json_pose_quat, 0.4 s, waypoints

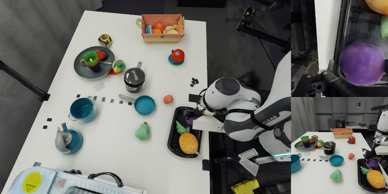R 352 -51 43, 0 -1 -100, 100 4 0, 85. Camera 563 245 832, 7 -43 -90, -99 -16 0
{"arm": {"position": [0.352, -0.051, 0.043], "rotation": [0.005, 0.694, 0.720, -0.001], "gripper": 0.085}}

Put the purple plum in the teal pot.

{"arm": {"position": [0.354, -0.055, 0.037], "rotation": [-0.002, 0.695, 0.719, -0.001], "gripper": 0.045}}
